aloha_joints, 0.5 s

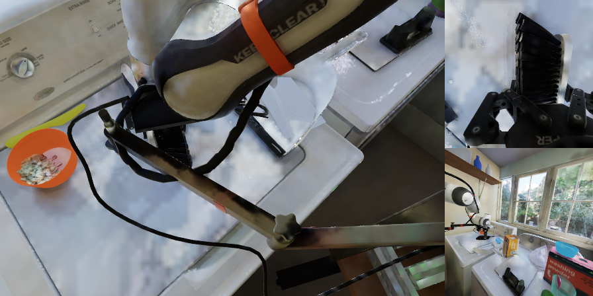R joints 43 40 14 -96 -5 141 55, 595 -387 19, 15 4 -99, 99 2 15, 72. Camera 566 -62 533, -13 -44 -89, -96 28 0
[0.746, 0.697, 0.249, -1.668, -0.080, 2.456, 0.960, 0.86]

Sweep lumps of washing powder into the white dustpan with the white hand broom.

[0.713, 0.647, 0.247, -1.774, -0.060, 2.506, 0.970, 0.38]
